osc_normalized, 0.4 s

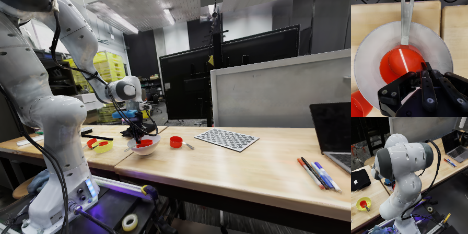R 296 -82 56, -17 -2 -99, 8 100 -4, 4. Camera -273 -560 337, 90 38 -23, 36 -92 -13

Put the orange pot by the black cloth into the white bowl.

[-0.003, 0.001, -0.013, -0.006, 0.016, 0.014, 0.55]
